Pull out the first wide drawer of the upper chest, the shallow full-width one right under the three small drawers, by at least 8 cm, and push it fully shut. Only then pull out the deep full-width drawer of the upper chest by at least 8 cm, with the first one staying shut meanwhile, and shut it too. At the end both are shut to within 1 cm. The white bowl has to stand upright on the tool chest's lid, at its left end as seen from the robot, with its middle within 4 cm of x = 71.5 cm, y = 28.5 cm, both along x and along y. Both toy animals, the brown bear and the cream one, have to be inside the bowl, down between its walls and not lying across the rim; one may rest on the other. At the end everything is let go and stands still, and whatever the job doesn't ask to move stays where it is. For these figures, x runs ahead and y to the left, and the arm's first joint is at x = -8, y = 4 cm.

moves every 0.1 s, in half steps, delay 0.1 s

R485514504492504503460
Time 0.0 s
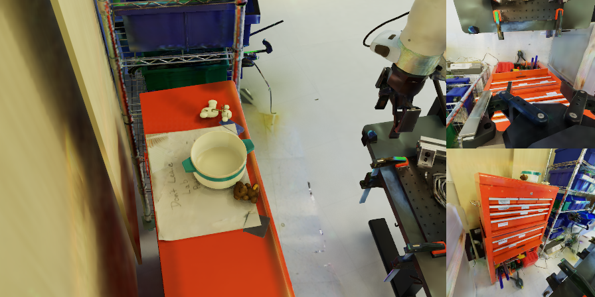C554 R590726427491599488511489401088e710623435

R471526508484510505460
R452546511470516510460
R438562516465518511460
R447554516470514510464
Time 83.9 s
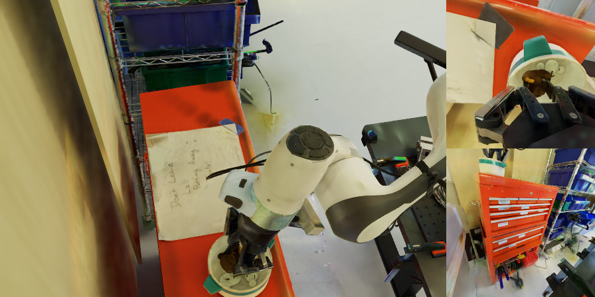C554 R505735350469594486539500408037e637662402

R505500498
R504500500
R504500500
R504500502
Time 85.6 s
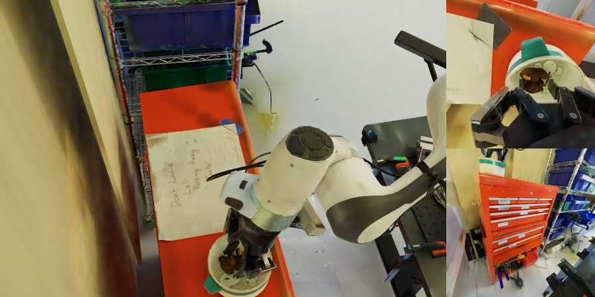C554 R506736349469594486540499408051e637662402

R500498504
R500498504
R503480504
R507462504
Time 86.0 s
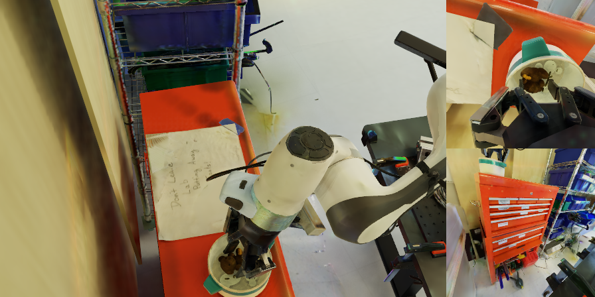C554 R505735349469594486540500408051e637661402

R512432506
R520412510
R539402520
R556402526
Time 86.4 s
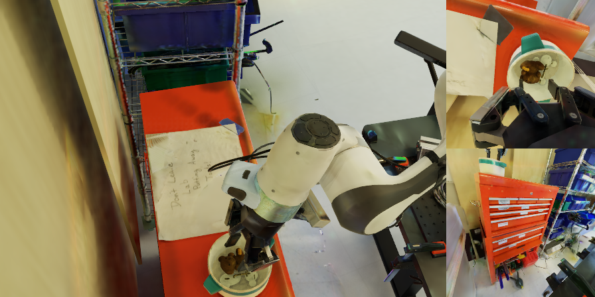C554 R507724350468594486540499408051e640657404

R578414537
R598426545
R583456540
R563482530
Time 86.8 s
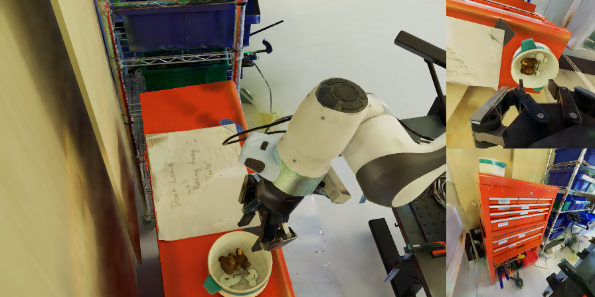C554 R515710354468594485540500408051e647648407

R540502518
R522514509
R512516504
R505510503
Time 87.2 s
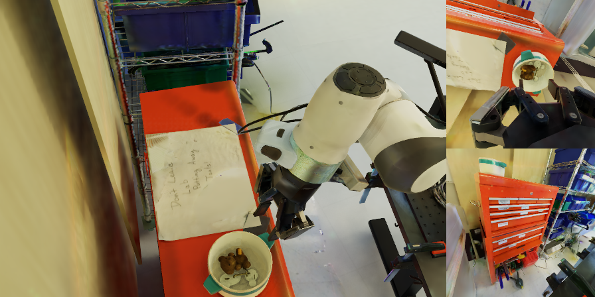C554 R520710356470594486540499408051e652643409

R502504501
hold
R498494499
R500494500
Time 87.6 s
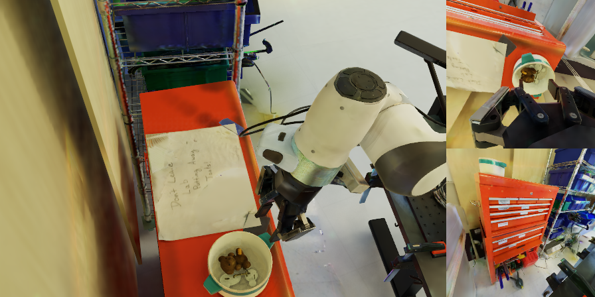C554 R520711356469594487541500409051e652642409

hold
hold
hold
R499502497
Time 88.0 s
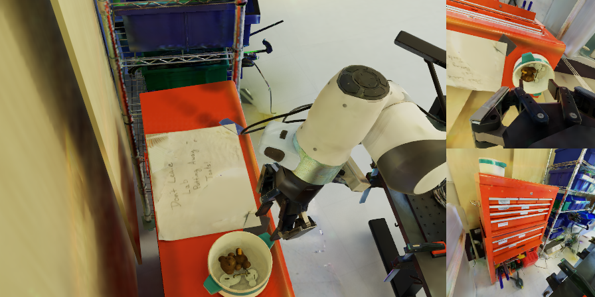C554 R520710356469594487540500409051e652642409

hold
hold
hold
hold
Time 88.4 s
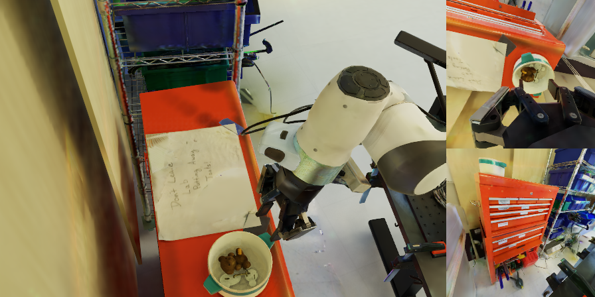C554 R520710356469594487540500408051e653642409

hold
hold
hold
hold
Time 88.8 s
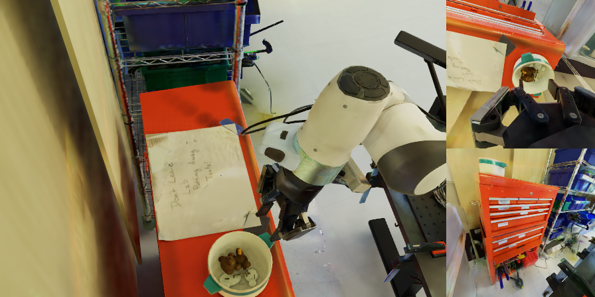C554 R520710356469594487540500408051e653642409

hold
hold
hold
hold
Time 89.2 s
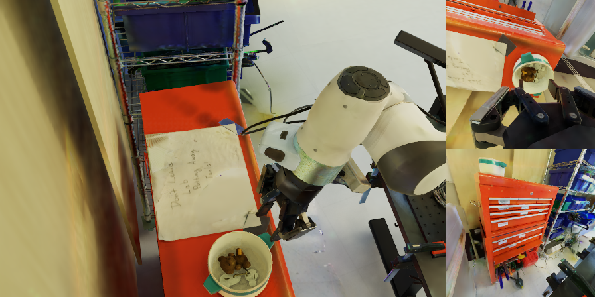C554 R520710356469594487540500408051e653642409

hold
hold
hold
hold
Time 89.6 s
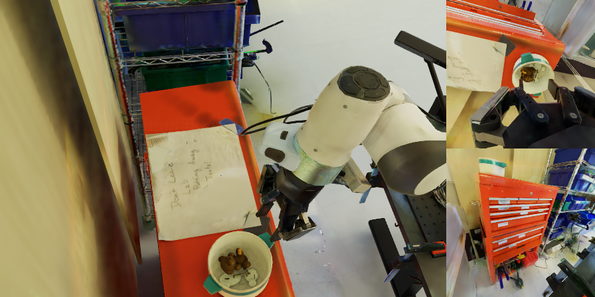C554 R520710356469594487540500408051e653642409

done
